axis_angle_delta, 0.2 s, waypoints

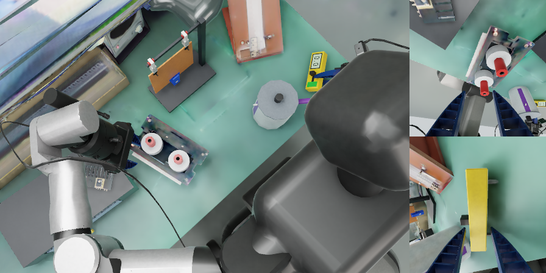R 180 -337 39, 61 43 -66, -55 -38 -75, 40. L 352 244 216, -27 -22 -93, 62 -78 1, 44. Camera 124 212 1202, 14 -13 -98, -67 -74 0

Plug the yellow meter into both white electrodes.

right position: 0.7 0.4 -0.7; rotation: -0.20 0.75 0.63 0.5; gripper: 3.4
left position: 0.0 0.1 -0.1; rotation: 0.87 0.46 -0.19 0.1; gripper: 4.4
